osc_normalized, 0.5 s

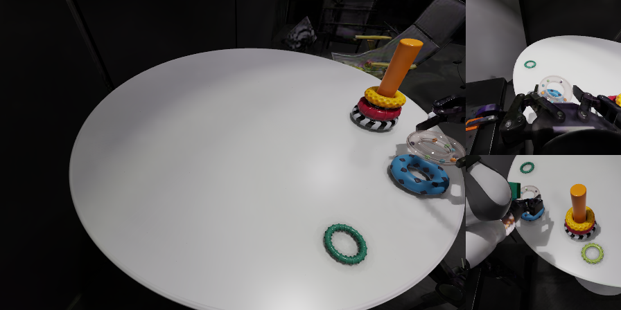R 392 78 87, 21 84 -51, 97 -24 0, 85. Camera 282 515 359, 63 -28 -72, -42 -91 -1

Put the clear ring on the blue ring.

[-0.056, -0.018, -0.063, 0.000, 0.000, 0.000, -0.31]
